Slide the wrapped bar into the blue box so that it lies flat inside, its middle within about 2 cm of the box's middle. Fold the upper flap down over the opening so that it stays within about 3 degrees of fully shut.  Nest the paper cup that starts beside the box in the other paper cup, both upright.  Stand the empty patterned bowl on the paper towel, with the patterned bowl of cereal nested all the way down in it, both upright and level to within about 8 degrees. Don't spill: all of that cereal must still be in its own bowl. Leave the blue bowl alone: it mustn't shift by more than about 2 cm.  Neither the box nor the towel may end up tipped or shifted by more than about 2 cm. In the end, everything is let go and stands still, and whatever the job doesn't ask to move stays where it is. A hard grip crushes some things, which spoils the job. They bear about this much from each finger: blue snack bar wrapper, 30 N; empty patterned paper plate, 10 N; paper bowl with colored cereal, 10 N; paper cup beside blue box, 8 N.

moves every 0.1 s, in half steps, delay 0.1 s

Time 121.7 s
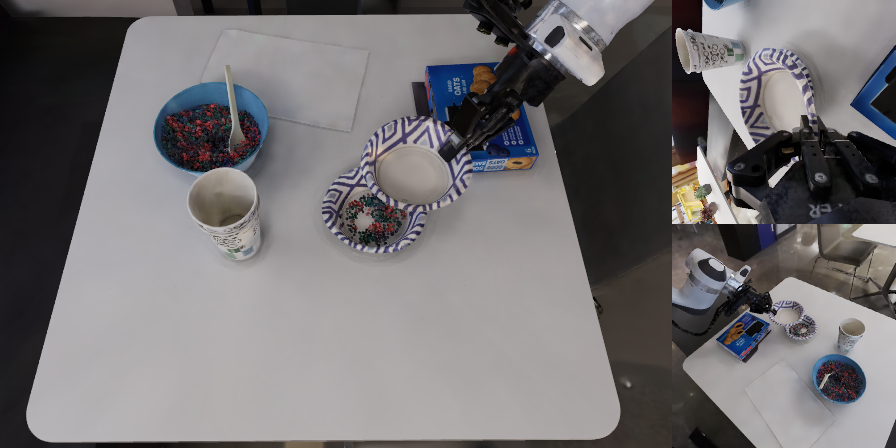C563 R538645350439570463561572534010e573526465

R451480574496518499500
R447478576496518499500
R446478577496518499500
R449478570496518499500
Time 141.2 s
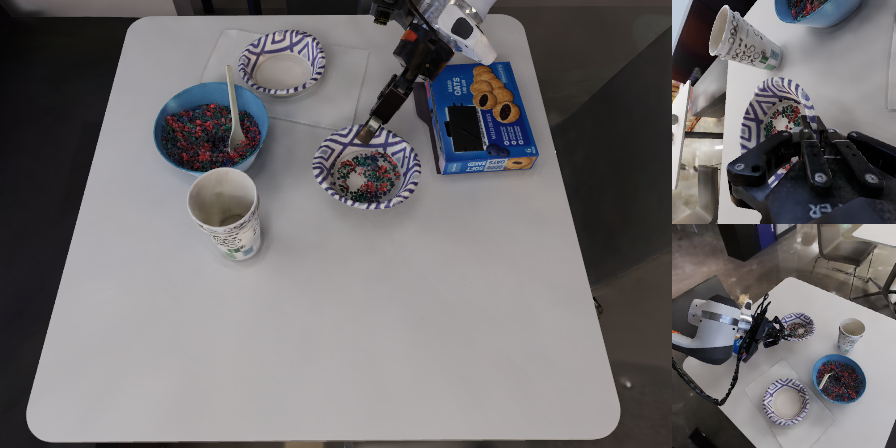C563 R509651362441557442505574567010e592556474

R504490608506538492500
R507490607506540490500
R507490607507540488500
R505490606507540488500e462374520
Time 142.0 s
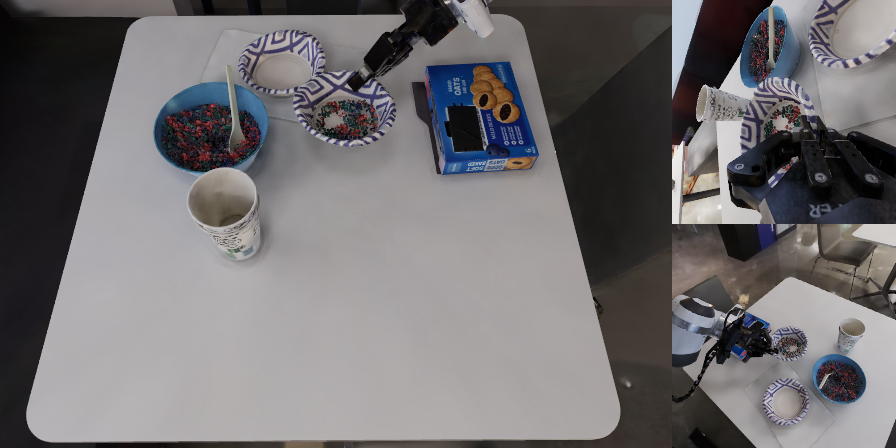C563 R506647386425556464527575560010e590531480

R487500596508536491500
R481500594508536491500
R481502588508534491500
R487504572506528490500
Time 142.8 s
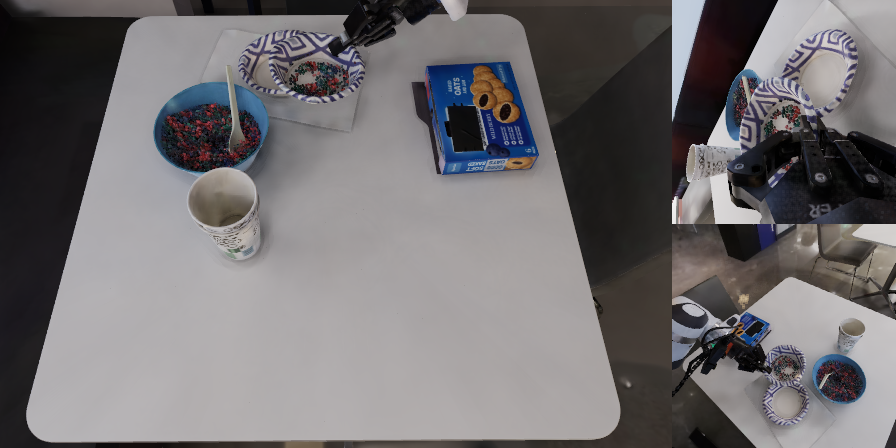C563 R499647403419556483541575552010e586523481

R501508540506516490500
R502508538506516490500
R503508537505516488500
R502508535505516488500
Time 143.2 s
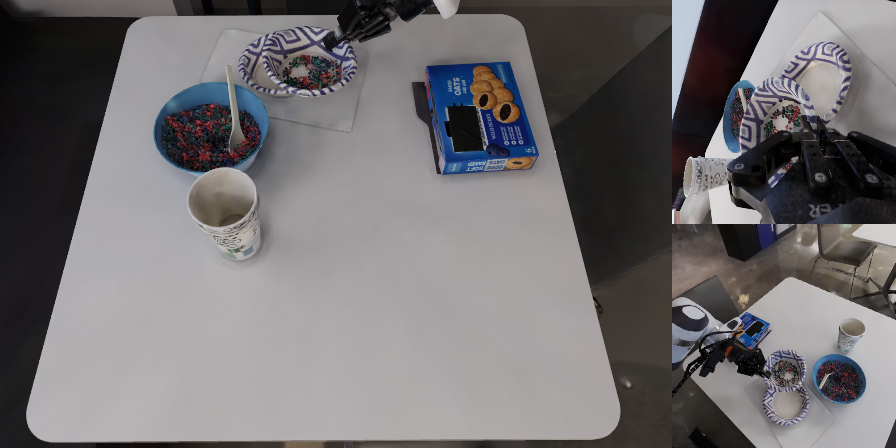C563 R497647406418556487543575550010e585522481

R502508535503516490500
R506508531505512491500
R509508526505510491500
R512508523505510491500
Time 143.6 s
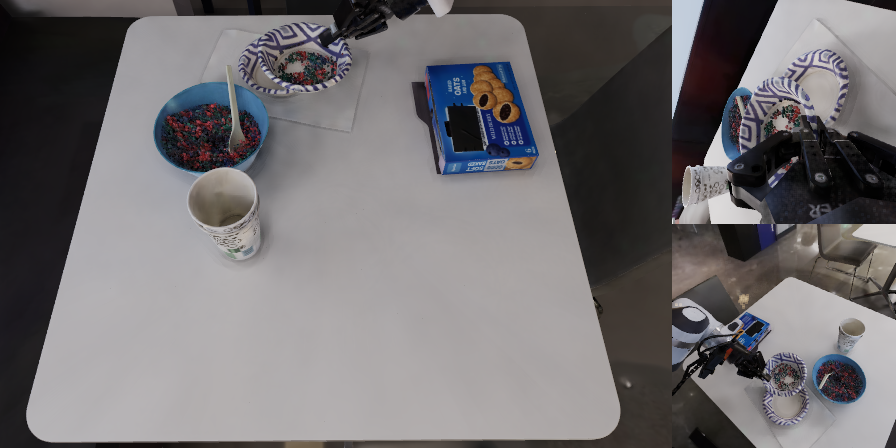C563 R495647408418556489545575549010e584521480

R512506520503510490500
R513506519503510490500
R511504515503508490500
R508502512504504493500
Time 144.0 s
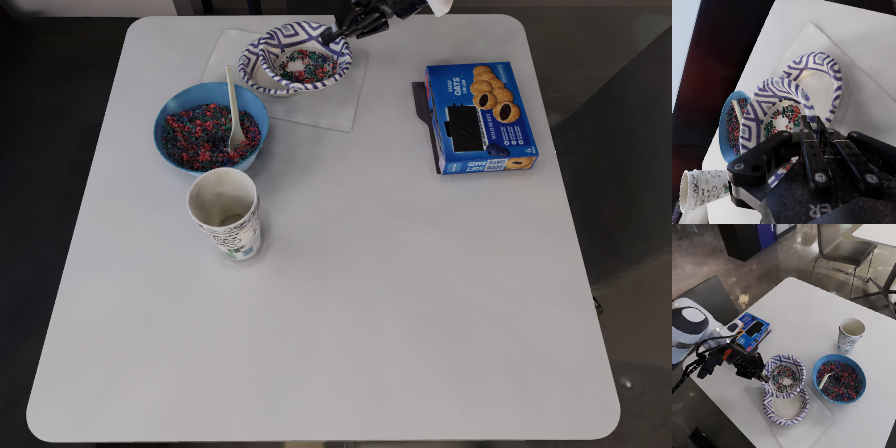C563 R496648410419558491547574548010e583520480

R505500507504502495500
R502500504
hold
hold
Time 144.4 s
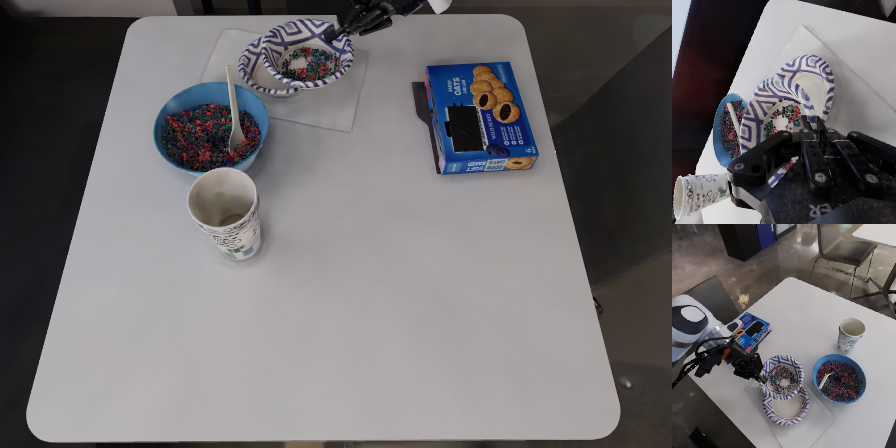C563 R497648411421561494551572548010e580517480

hold
R497502497
R497500497
R495500496
R495500496
R495500496
R495500496
R497500495
R498500496
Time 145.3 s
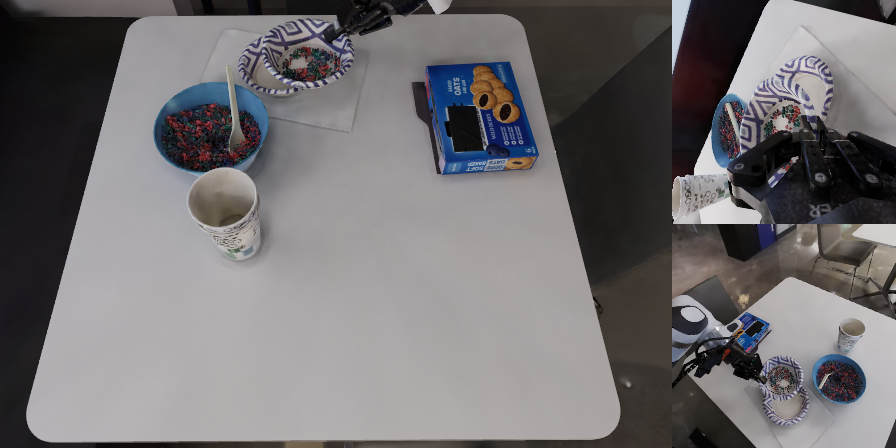C563 R497648412420560494551571548010e580517480

R499500494
R502498494
R504498493
R504498495
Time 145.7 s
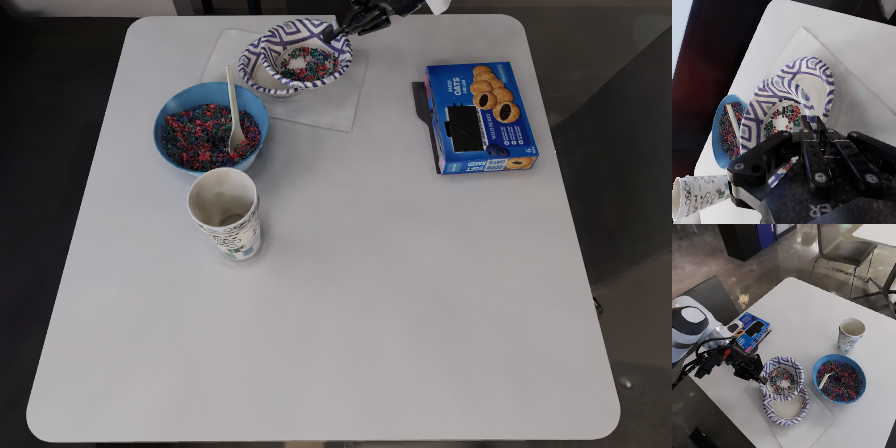C563 R497648412420560494550572549010e581518480

R503498497
hold
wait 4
R483502511
R469506524
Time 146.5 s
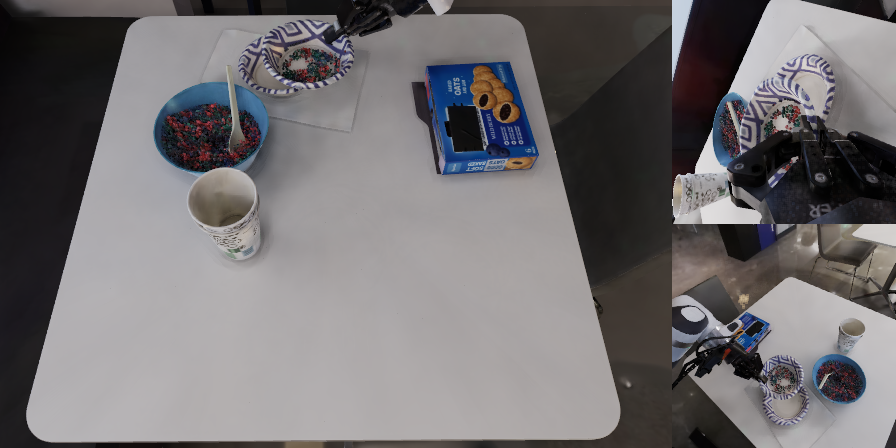C563 R497648411420560494550572548010e581518480

R454512537
R445516548
R457514539
R461514535
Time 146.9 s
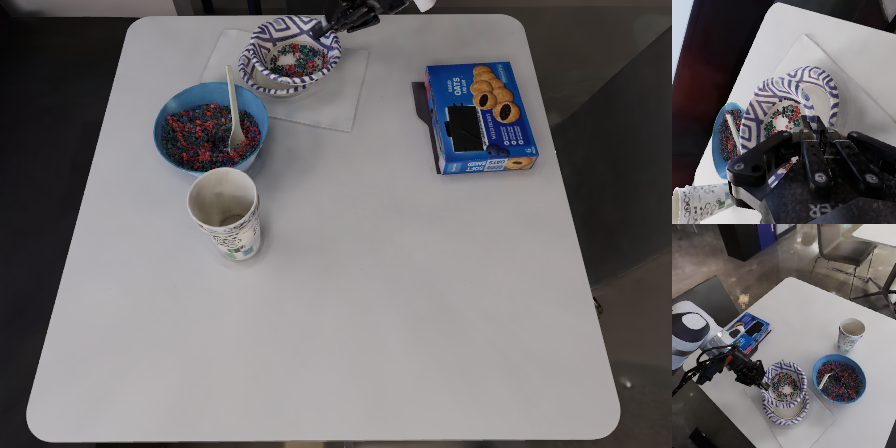C563 R491649415420560495550572548010e582520479

R467512530
R473512527
R478518520
R484522516
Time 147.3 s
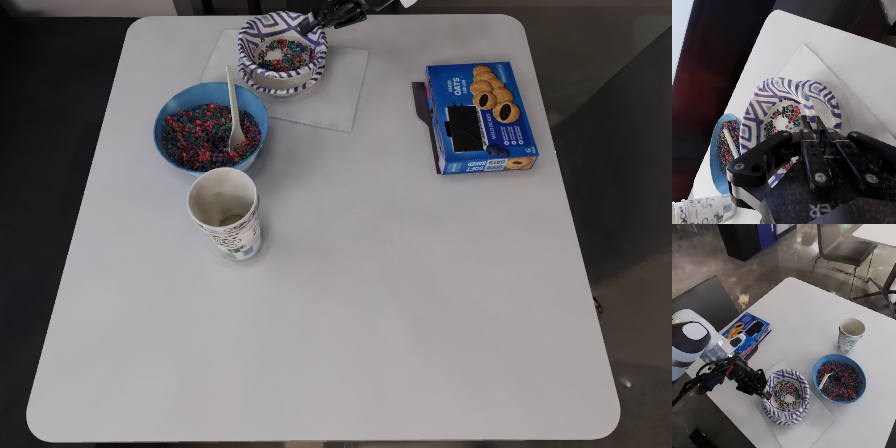C563 R486650419420559495550572548010e584523478

R489522509
R492524506
R493528505
R496530505
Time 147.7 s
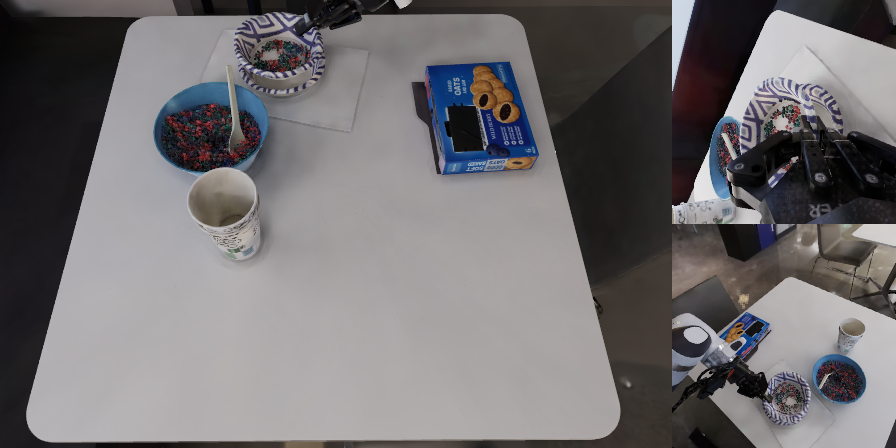C563 R484651419419558494549573547010e585526478

R496532502
R494532498
R495530496
R497526497
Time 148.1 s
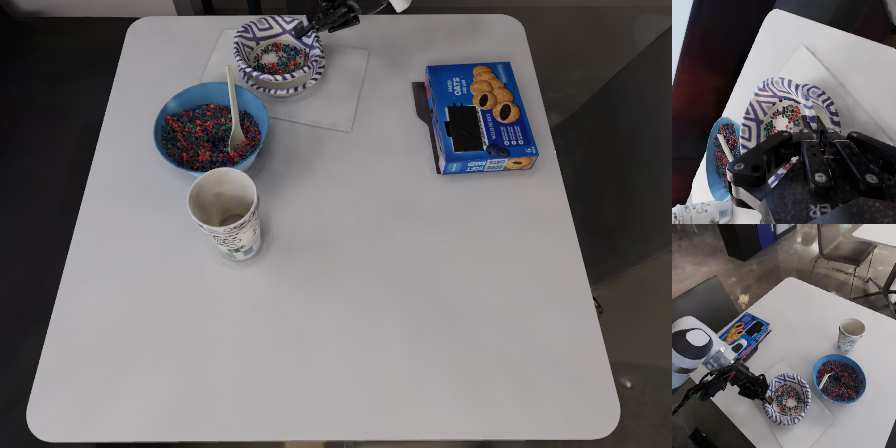C563 R484653420419558494549573548010e586528477

R498522499
R500518500
R502518501
R500514503
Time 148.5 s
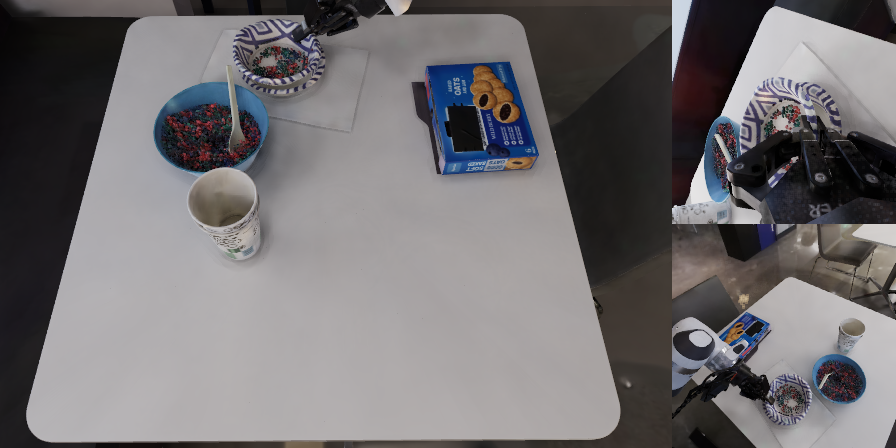C563 R483655419419559493549573548010e585529475

R499510502
R500504500
hold
R504498501
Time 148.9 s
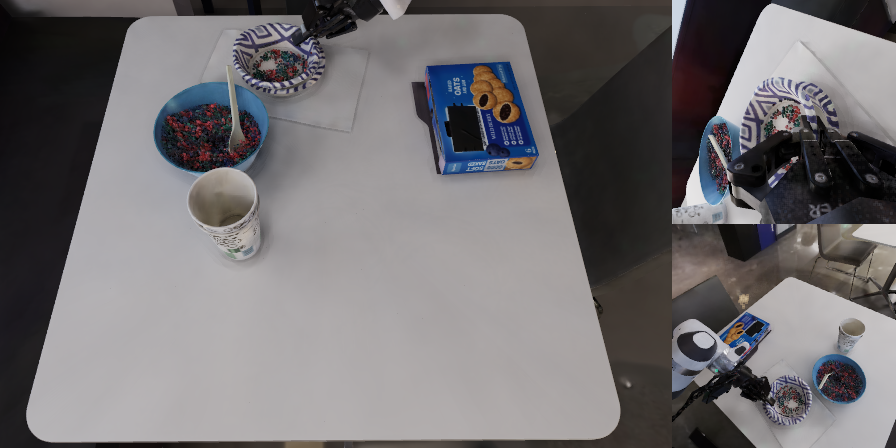C563 R483656419420560494550572548010e584529474

R504498501
R503498503
R503498503
R503498503
R503498503
R503498503
R503498503
R500494500
R498492499
R498492499501500498507
R497492500501500498507
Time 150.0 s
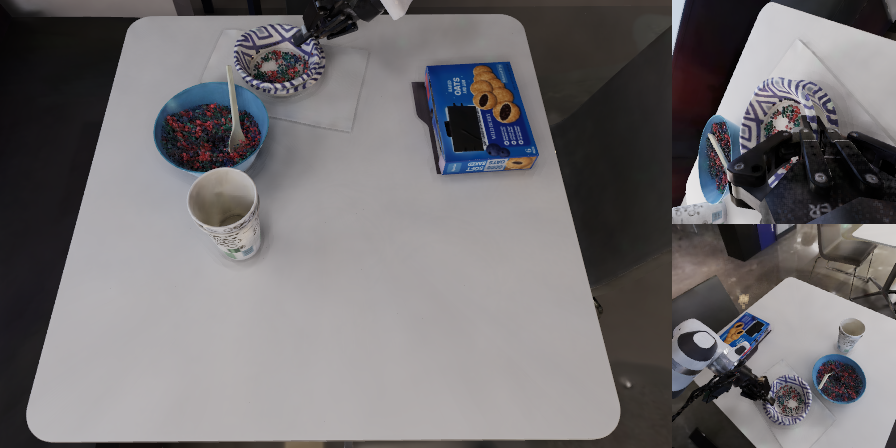C563 R483657419420560494550572548011e584529474

R499490502500500500506
R499488504
R501484508
R505480512
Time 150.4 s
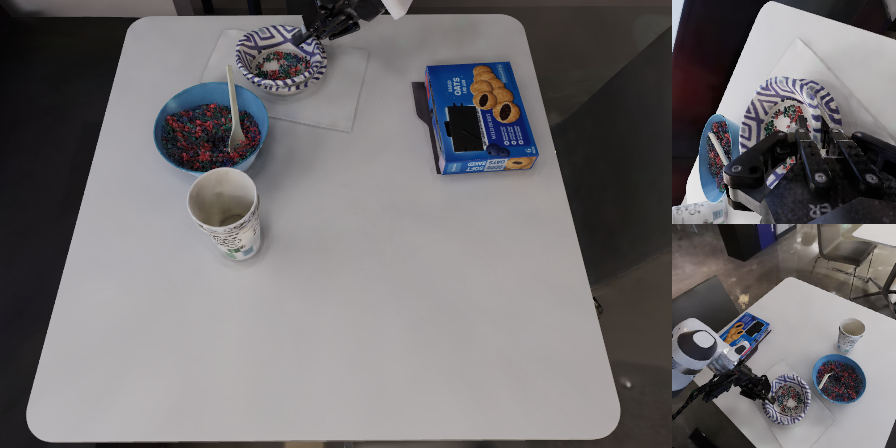C563 R484656419421560493550572548018e584528474

R509472518
R513468522
R515462526
R517460530
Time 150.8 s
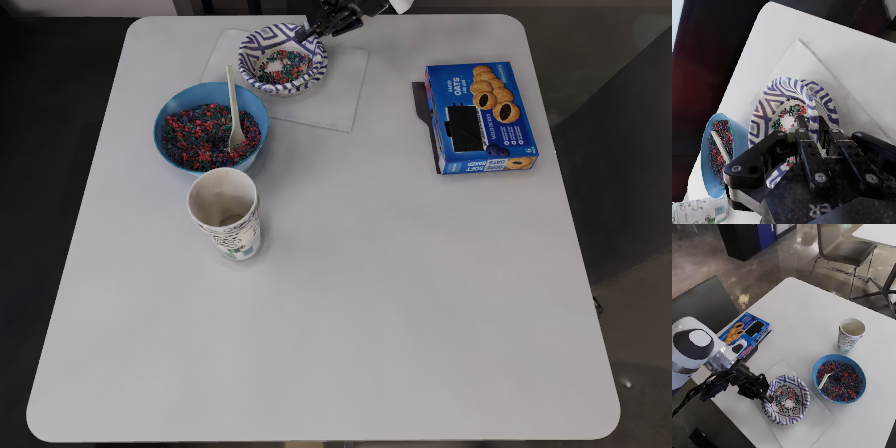C563 R485655419421561493551572548018e584526476

R517456533
R517456533
R512454529
R506452524
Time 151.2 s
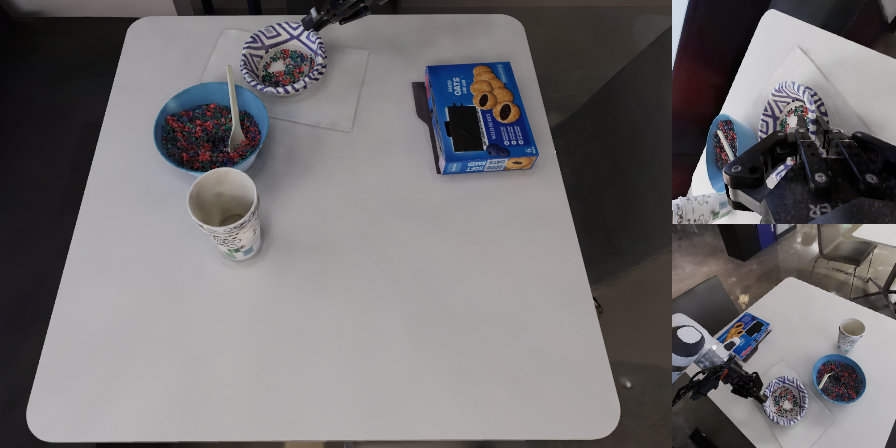C563 R489650422421560492550572548018e585522481

R503454518
R500456516
R498466514
R498476512
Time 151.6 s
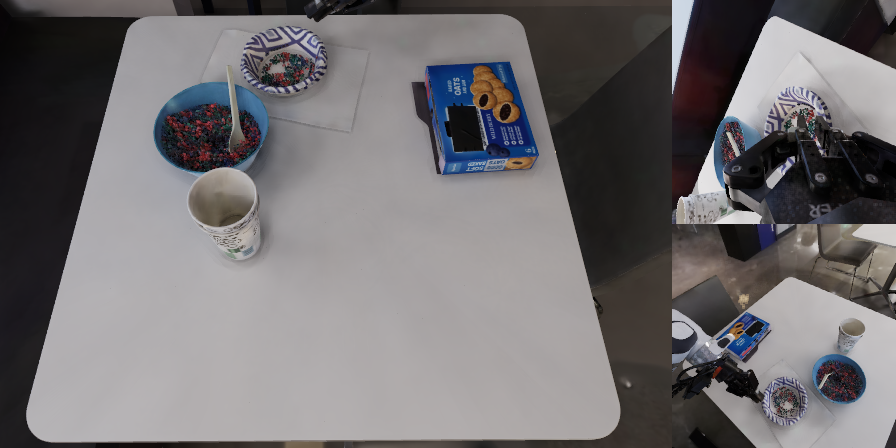C563 R490646424421560492550573547018e584517485

R497482510
R495484506
R493484505
R495484503
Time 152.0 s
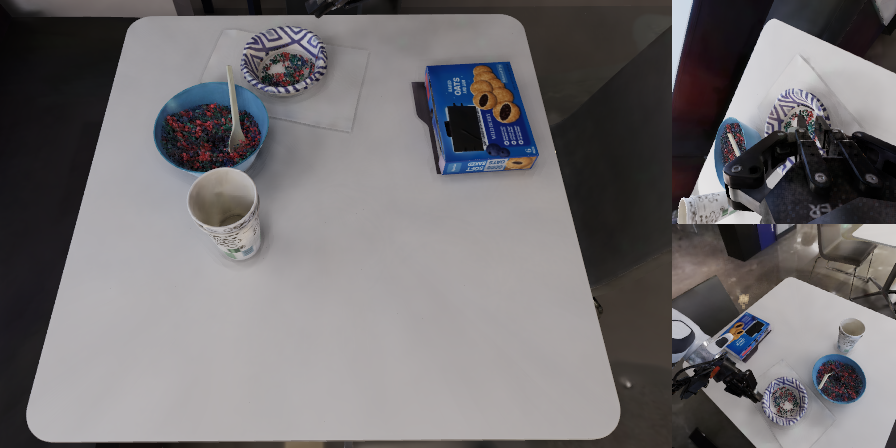C563 R490645425421561493551572547018e583515486

R497488503
R500492503
hold
hold
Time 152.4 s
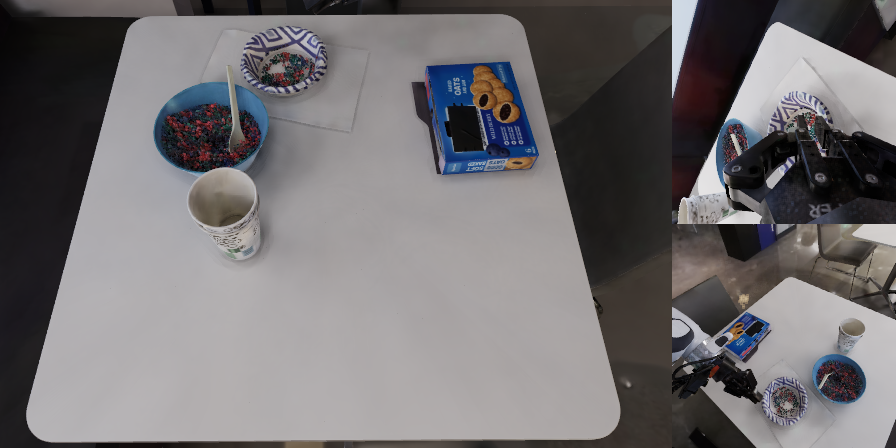C563 R489643425420560493550572548018e583514487

hold
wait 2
R498508480
R500516463
R501522443
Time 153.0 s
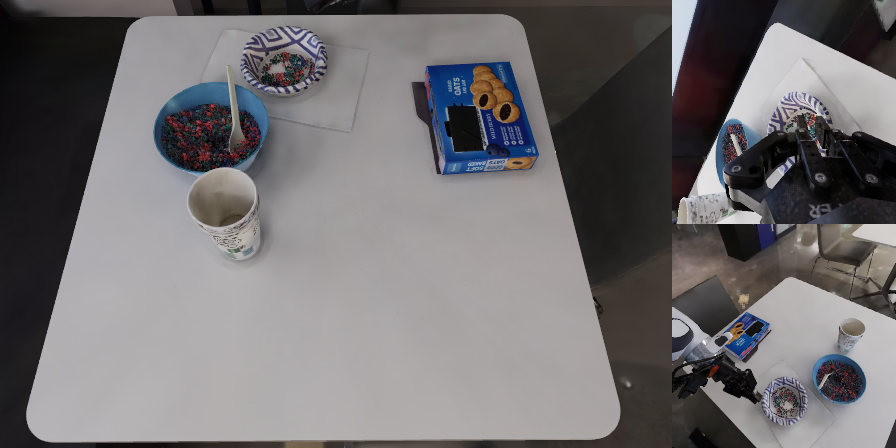C563 R490643425420560493550572548018e582514486

R498528433
R495530441
R493534450
R494538461
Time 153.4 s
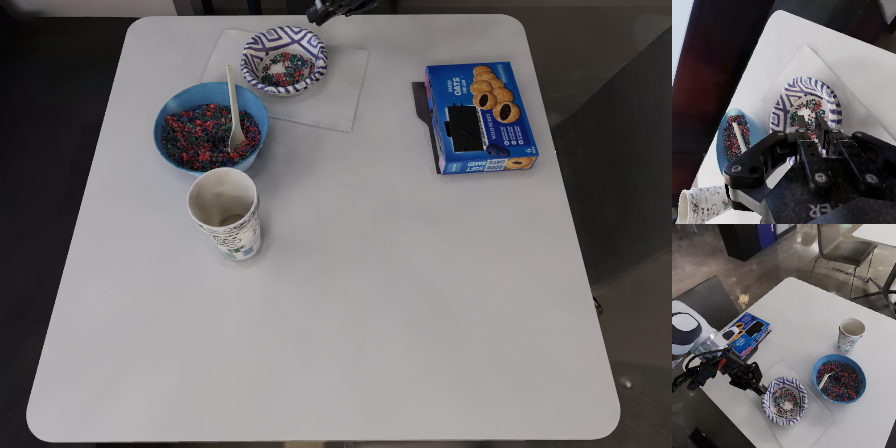C563 R491644418421561493551571548018e581515483

R495536472
R494538482
R493538486
R492538491
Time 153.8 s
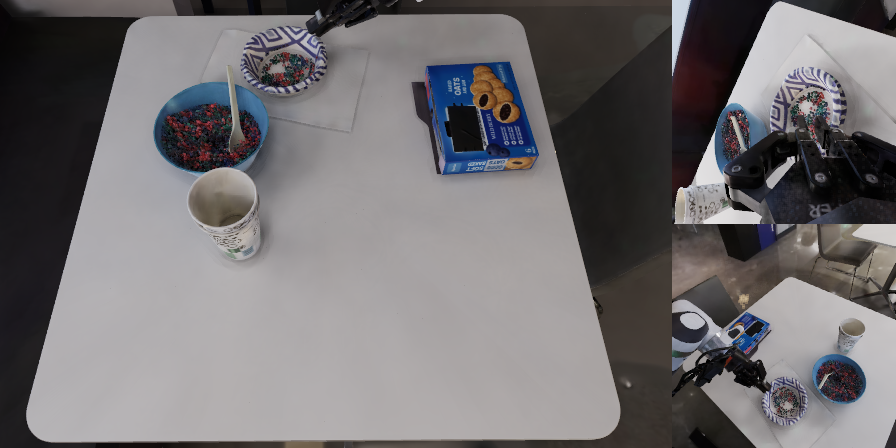C563 R491647415421561493551571548018e580517480

R492540491
R494542492
R494544492
R494540492
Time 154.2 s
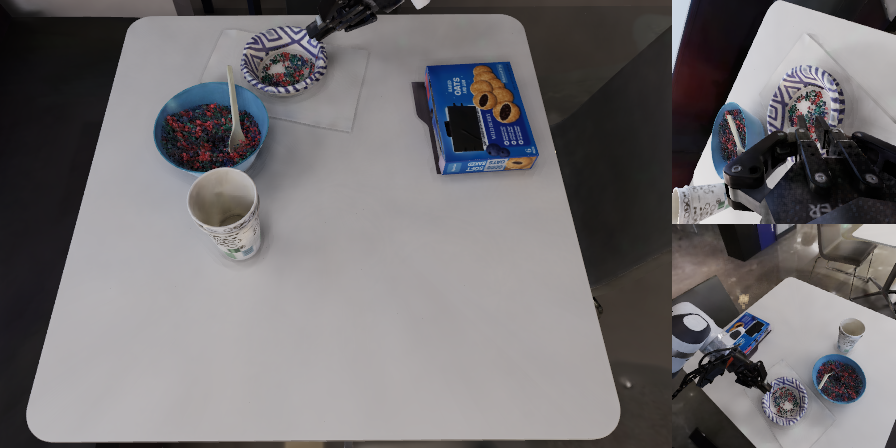C563 R490649414421560493550571549018e581519478

R494536492
R494532492
R495530493
R495526493
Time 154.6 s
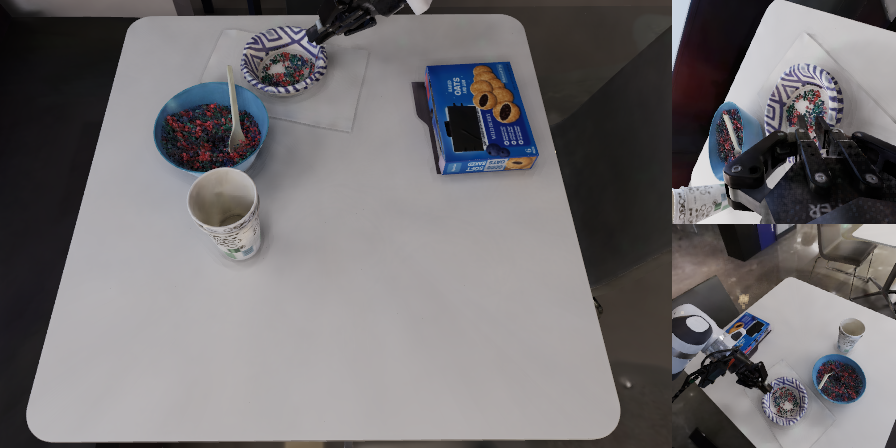C563 R490651414420560494550571549018e581521477

R495518496
R497510497
hold
hold
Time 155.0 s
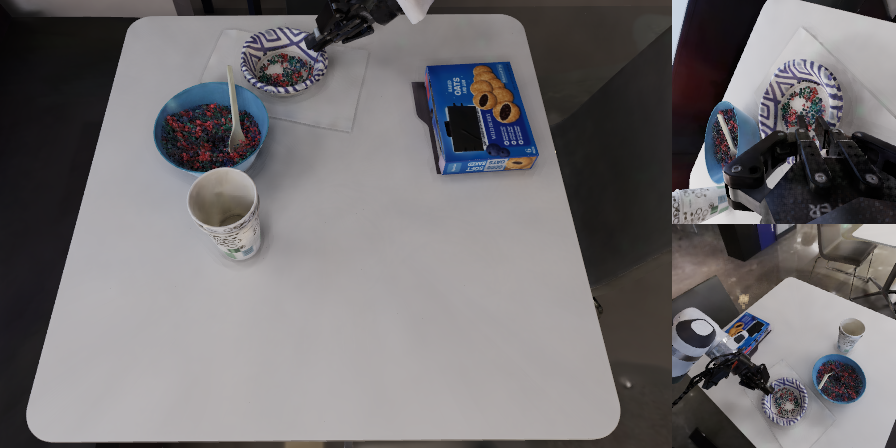C563 R489654413420560494550572548018e582524475

R504498501
R504498501
R504498501
R503498503
R503498503
R503498503
R503498503
R503496503
R503480503501500498532
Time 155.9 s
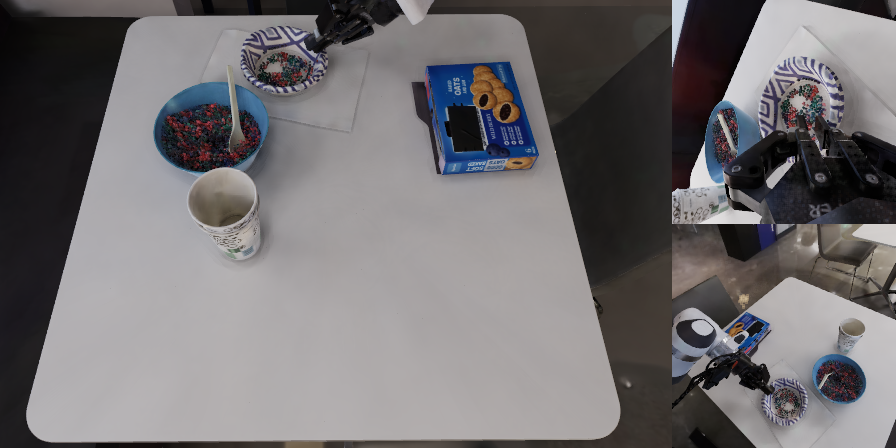C563 R489654413420560493550572548018e583525475

R503462503501500498532
R509442505501500498540
R512426510503500500540
R527408517504500501540
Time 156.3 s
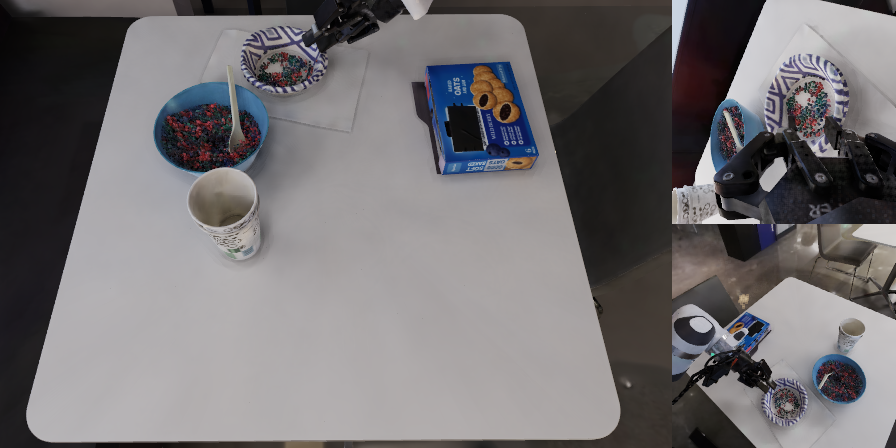C563 R490650411421560492551573546045e582522477

R543396523507500501539
R555390525507500501529
R561390527508500499520
R551408530510500498510
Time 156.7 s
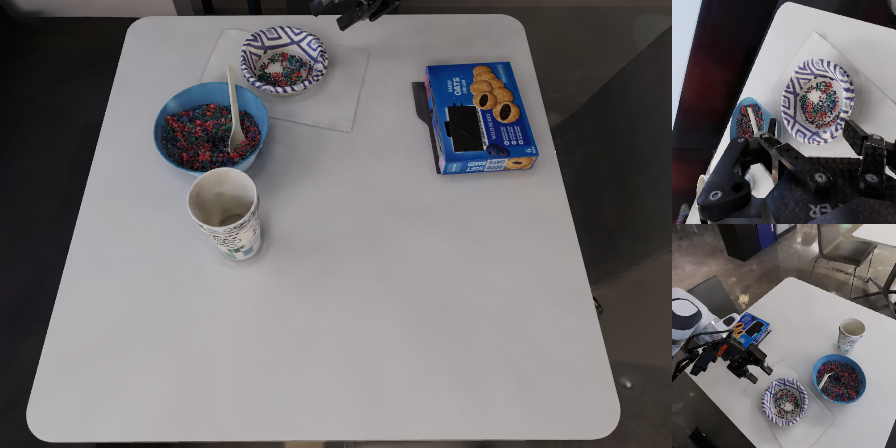C563 R496637411420559492550574545083e580511486

R538428526510498498500
R519454524508498496500
R503472518508498499500
R494482513506498502500
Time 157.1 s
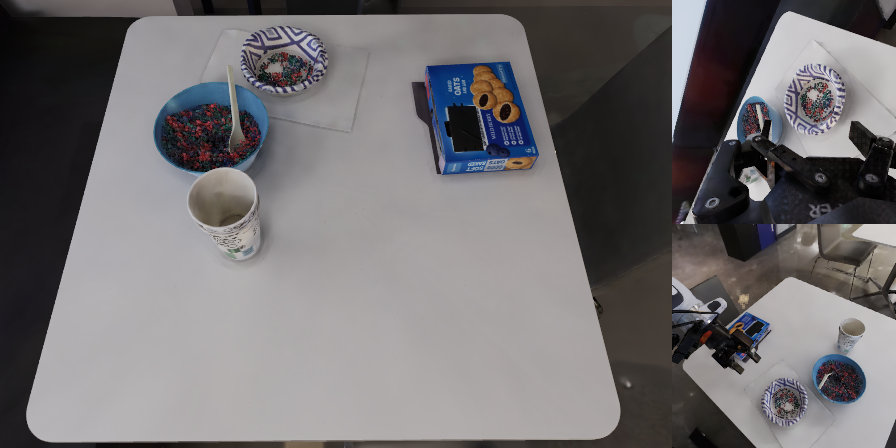C563 R503628413421561493552572546089e575502495

R491484508505498504500
R492484504505498504500
R492482501505498504500
R494484501
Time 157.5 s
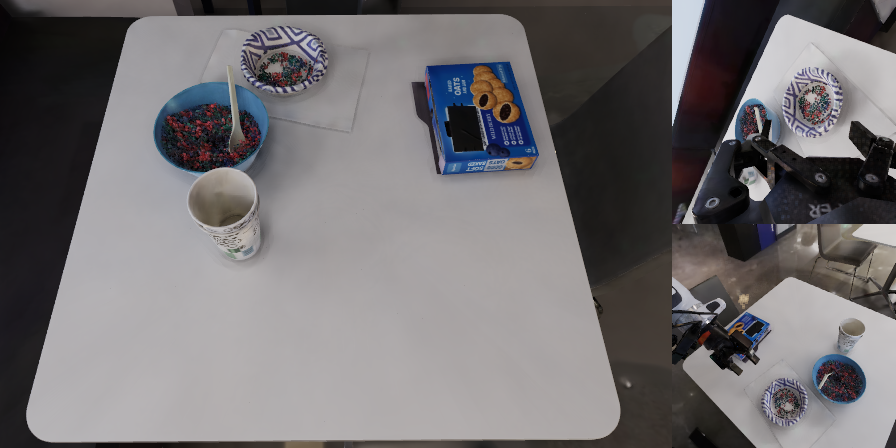C563 R502627415421561494552572547089e574500496

R498488499
R501494498
hold
hold
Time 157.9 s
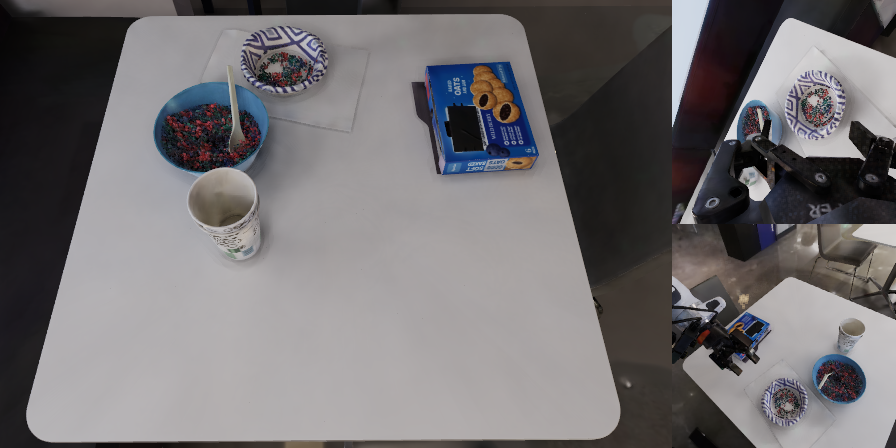C563 R502626415421561494551571548089e572499496

hold
hold
hold
hold
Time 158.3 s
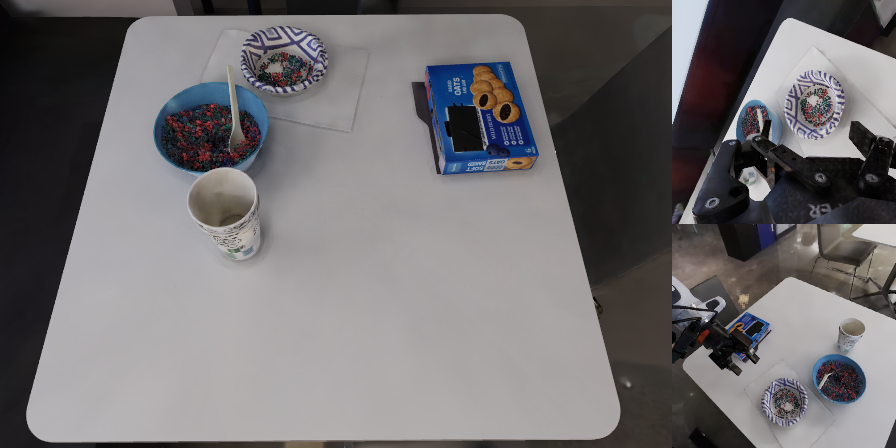C563 R502626415421561494551571548089e572499496

hold
hold
hold
hold
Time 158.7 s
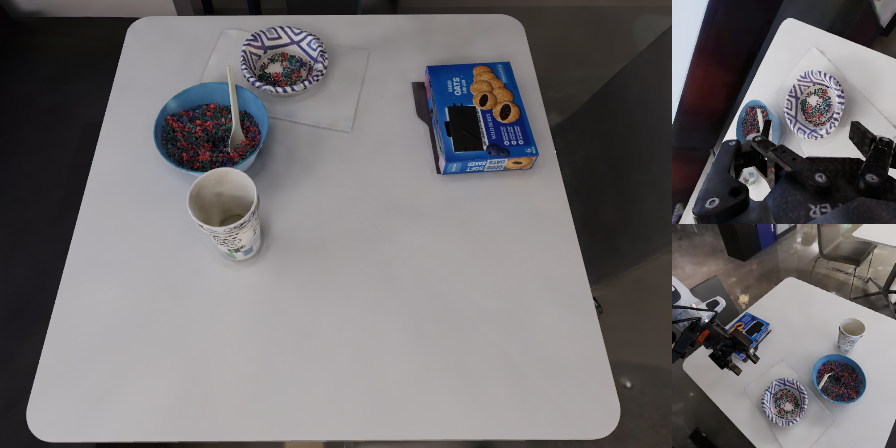C563 R502626415421561494551571548089e572499496

hold
hold
hold
hold
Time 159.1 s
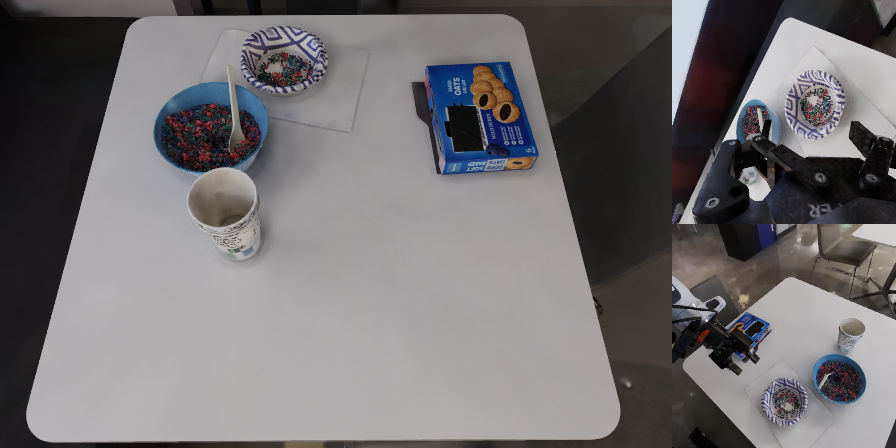C563 R502626415421561494551571548089e572499496

done
